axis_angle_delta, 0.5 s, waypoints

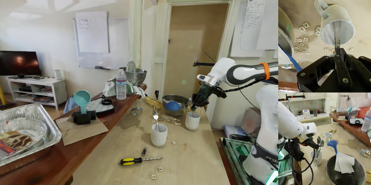R 297 -229 147, 42 25 -87, -50 86 1, 8. Camera 411 593 516, 27 -90 -34, -96 -29 3

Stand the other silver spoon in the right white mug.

position: 0.2 0.2 -0.2; rotation: -0.33 0.37 -0.87 0.2; gripper: 0.0
